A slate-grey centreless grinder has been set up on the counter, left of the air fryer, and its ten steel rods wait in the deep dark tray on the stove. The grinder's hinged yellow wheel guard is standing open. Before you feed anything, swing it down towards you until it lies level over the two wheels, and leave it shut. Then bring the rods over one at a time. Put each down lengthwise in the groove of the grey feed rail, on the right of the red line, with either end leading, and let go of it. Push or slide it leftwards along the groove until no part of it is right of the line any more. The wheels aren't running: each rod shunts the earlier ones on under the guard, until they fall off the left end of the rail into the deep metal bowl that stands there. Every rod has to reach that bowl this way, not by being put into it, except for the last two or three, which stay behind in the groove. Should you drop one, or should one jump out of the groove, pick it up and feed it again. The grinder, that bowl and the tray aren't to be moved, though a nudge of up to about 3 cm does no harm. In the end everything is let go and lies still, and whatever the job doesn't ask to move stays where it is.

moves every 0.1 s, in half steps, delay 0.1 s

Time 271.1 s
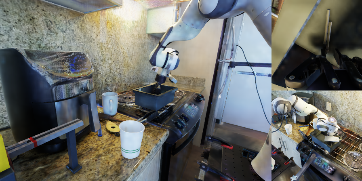C515 R535576483475597507492505400023e576452380

R498502504
hold
hold
hold
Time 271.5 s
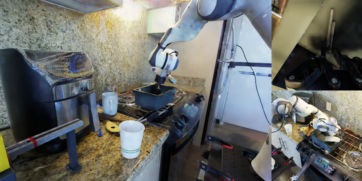C515 R534576484475596508492506400023e576453380

hold
R500502496498500500477
R500502496498500500477
R500502496498500500479
R502502498500500500489
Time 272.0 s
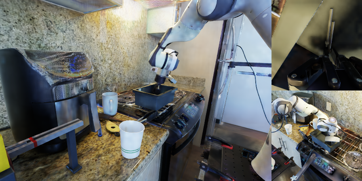C515 R534576484475596507493506400007e576453380

R502502498500500500493
R502502498500500500493
R502502498500500500493
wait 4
R508482499
R512464497
R514426485498500498493
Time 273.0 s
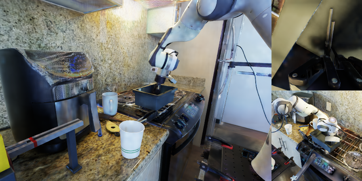C515 R534576484475596507493506400007e576452380

R515386473
R489358434495500489493
R463342395494502485493
R441352355492500481493
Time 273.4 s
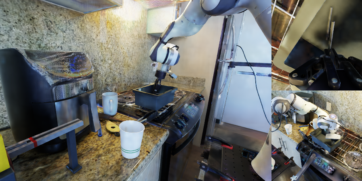C515 R533562482477597507494506400007e578447375

R434368332492496481493
R440396316492490483493
R452420312491484487493
R462444309493478491493
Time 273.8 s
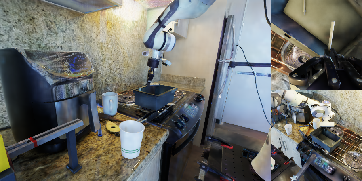C515 R517546460484599504502504400007e582437361

R467460307493472493493
R467468303492468495493
R463470303494466497493
R463470303494466497493
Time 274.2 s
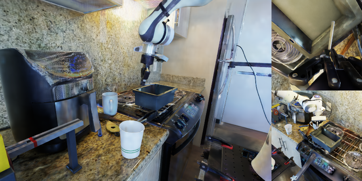C515 R507542435486599498519501402007e587431352

R463470305496466500493
R462470309496466500493
R464472313498466500493
R464472317498466500493
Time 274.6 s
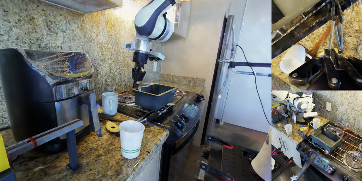C515 R496540407486599493538499408007e592428345

R463472319498466500493
R461474323498466502493
R459476326498466502493
R452480332498468502493
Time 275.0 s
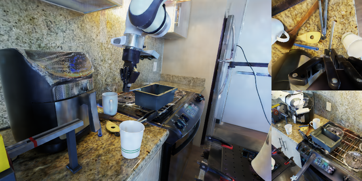C515 R486538380486598489556499417007e594426340

R446482335498468504493
R431486340496470504493
R416490348498472504493
R397500360498474504493
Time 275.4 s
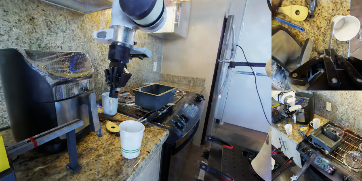C515 R476536354487598485570499428007e591427336

R382510368498474504493
R371520375498476504493
R364524381498478504493
R377526396498482502493
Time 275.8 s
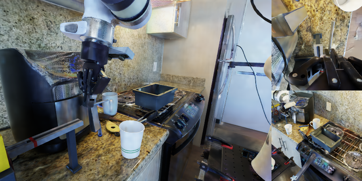C515 R460538333486597482579500438007e580431333

R389524411500484502493
R418522437500490500493
R442520456
R465514472
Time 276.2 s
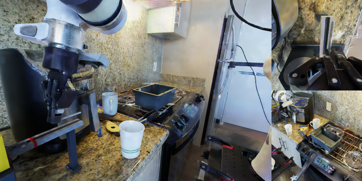C515 R446543321486597480583501444007e568438331

R478510480
R486506482
R490504483
R495500487
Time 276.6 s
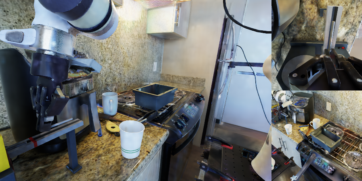C515 R443546319487597480584500445007e564440330

R497496490
R501494494
R501492494
R501492494
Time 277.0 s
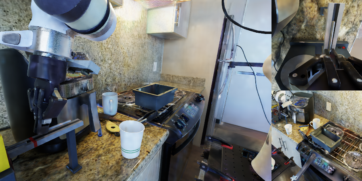C515 R443546318487597480584500445007e563441330

R503492494
R502492496
R504494500
R506496505
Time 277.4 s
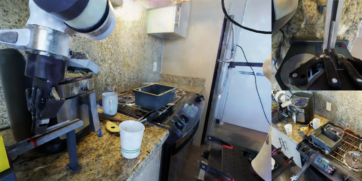C515 R442546317486597480583500444007e563441330

R505498507
R505498507
R504498504
R504498502
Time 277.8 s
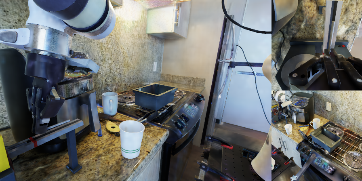C515 R443546317487597480582500443007e563441329

hold
hold
hold
hold
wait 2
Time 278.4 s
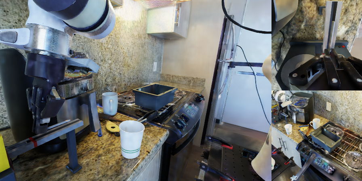C515 R443546318487597481583500444007e564441329

R502504500
R502510500
R502510500500500500514
R502510500500500500512
R502510500500500500512
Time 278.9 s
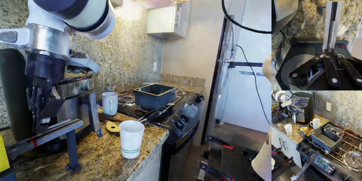C515 R443546318487597481583500444016e564441329

R502510500
R502510500
R500508500
R498504500
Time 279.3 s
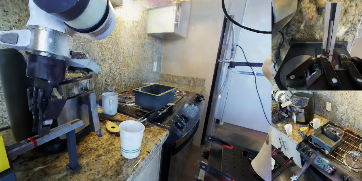C515 R443547318488597481583499444020e564441329

R496502500
R494502499
R494502499
R496502500
R498490502500500502536
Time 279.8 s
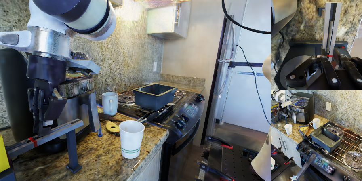C515 R443547318487597481583500444020e564441329

R500480502500500500536
R516476524501526492534
R531472546502552484526
R554472574505592476517
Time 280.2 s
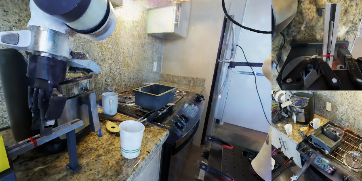C515 R443546320487598482577499436047e564440329

R576474593507618469509
R590480600510640467500
R594484597511646469500
R575486567511608477500
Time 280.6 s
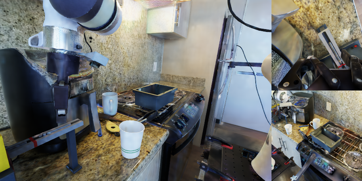C515 R451545336493600494522495403056e567438329

R569492554512608481500
R565496549514618483500
R560502543516608486500
R550502536513590489500
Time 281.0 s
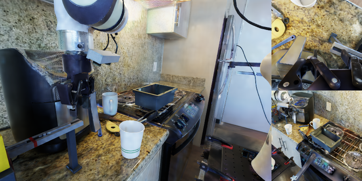C515 R458546345500600503466503406056e570437329

R536502516509556491500
R526502503505532494500
R517502492501516494500
R511504489500508496500
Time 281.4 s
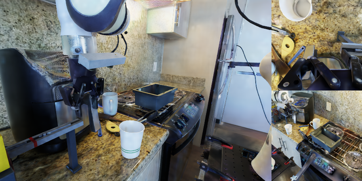C515 R461547347502600506446506416056e570436328

R505504487500504496500
R502506486
R498508484
R496510483
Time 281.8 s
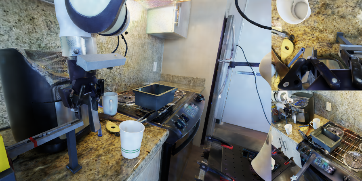C515 R461548345503600506445507417056e570437327

R492510483
R488508483
R487504487
R487504491
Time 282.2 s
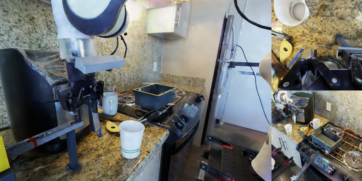C515 R461549343503600506445507417056e569437327

R489504493
R491504493
R491504493
R491504493
R493504493
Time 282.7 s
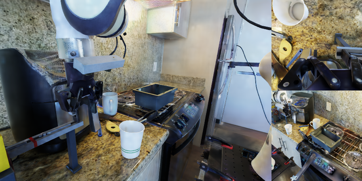C515 R460549343503600507445507417056e569437326

R496504496
R500504496
R502504496
R504504496
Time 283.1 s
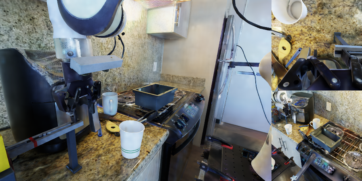C515 R459549343503600507445507417056e568438326

R504504496
R506504497
R503506494
R501510490
R496510483
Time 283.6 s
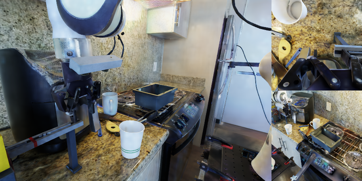C515 R459549343503600507444508417056e568438326

R492510477
R489512473
R487512470
R485506470
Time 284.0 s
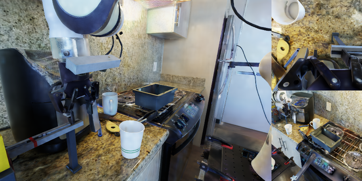C515 R458549340504600506444507417056e567439326

R485506468
R484508466
R484506466
R483508468
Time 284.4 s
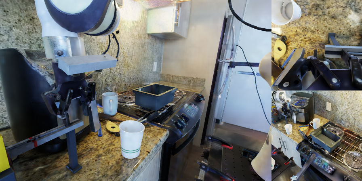C515 R456549337504600506444507417056e565440325

R483504468e485512490
R480502464
R478504463
R479506468
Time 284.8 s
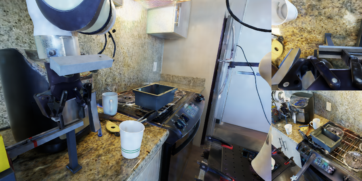C515 R454549333504600506444508417056e564441324

R479504468
R479504468
R479504468
R478506465
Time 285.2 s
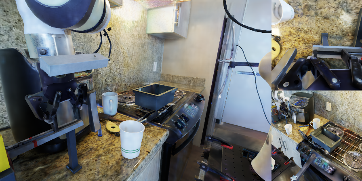C515 R452549330505600507444508417056e562443323

R476506463
R476506463
R476504465
R477504467e483518488
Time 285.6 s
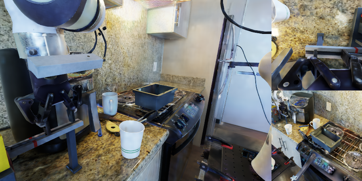C515 R450549327505600507444508417056e561444321

R474504463
R474508463
R476508465
R477510467
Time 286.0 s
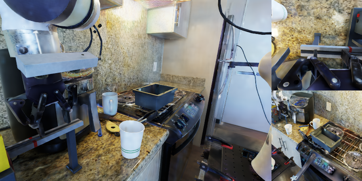C515 R447548324505600507444508417056e559446320

R481510470
R483510472
R485508474
R488508477
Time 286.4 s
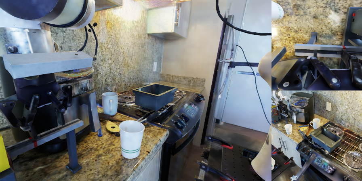C515 R445548321504600507444508417056e558447320

R490508481
R494506485
R495506487
R500500500
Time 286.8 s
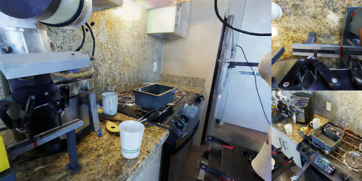C515 R444548320504600507444508417056e557448319

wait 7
R500484500
R500470500
R509462513
R517458528
R533462550
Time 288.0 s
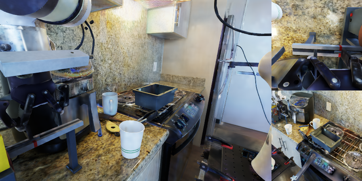C515 R444547320505600507444508417056e558447320

R547468567
R553476568
R556486562
R544492543498496504500
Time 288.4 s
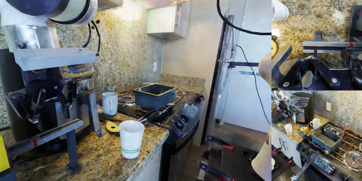C515 R448546329506600507442509419056e559446322

R531496526498494504500
R521496510499494506500
R512494503499494506500
R506492499499494506500
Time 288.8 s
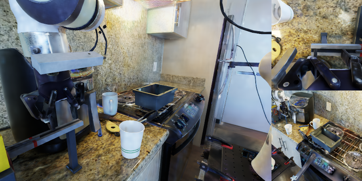C515 R451549331507600506442509419056e560444323

R503492494499494506500
R499494492499494506500
R497496490499494506500
R495500487499494506500
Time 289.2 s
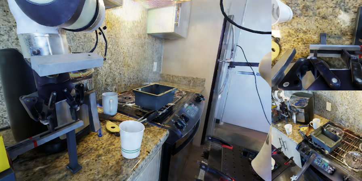C515 R450549329506600506443509419056e560444322

R493502487500496504500
R492504485
R488506485
R489506487
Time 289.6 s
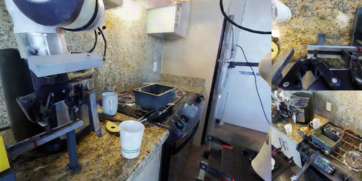C515 R450549328506600506443509418056e560444322

R489506491
R493506493
R492506495
R494506497
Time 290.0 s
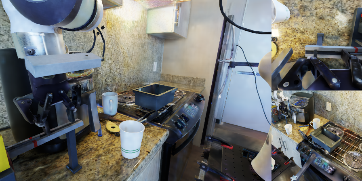C515 R449549327506600506444508418056e560445321

R494506497
R494506497
R494506497
R491508493
R489510491
R486510482
R482510476
R481510472
R481512470
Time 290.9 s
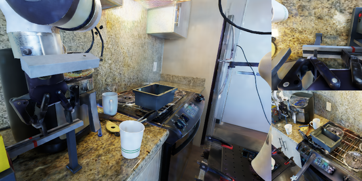C515 R448549325505600506444508418056e559446321

R483508472
R483508472
R485508474
R485508472
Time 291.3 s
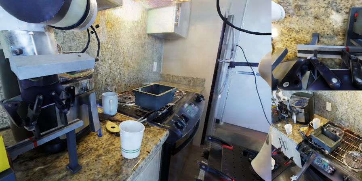C515 R446549322505600507444508418056e558447320

R485508472
R487510472
R490508479
R494510483
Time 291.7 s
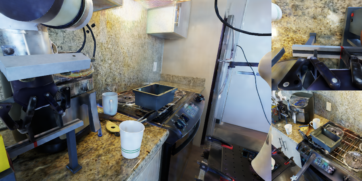C515 R445549320505600507444508418056e557448319

R495510487
R497510490
R500500500
hold
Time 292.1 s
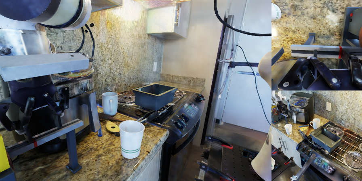C515 R444549320505600507444508418056e557448319

hold
hold
hold
hold
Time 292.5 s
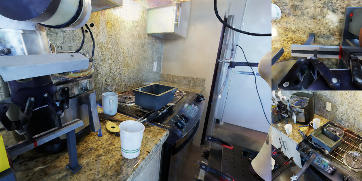C515 R444549320505600506444508418056e557448319

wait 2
R502484502
R504470504
R518448520
R532426538
R569424572500494500500
